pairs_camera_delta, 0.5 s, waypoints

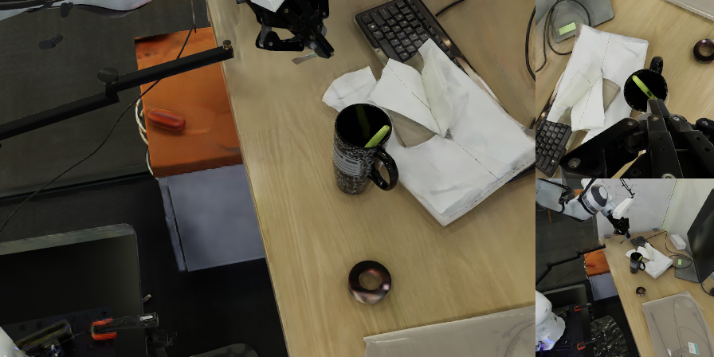R 73 -173 928, 59 54 60, -58 80 -15, 3. Camera 1011, 0 -53 -84

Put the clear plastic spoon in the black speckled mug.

position x=+73 y=+0 z=-11 rotation rx=-12.4 ry=-8.1 rz=-8.0 grip=-3
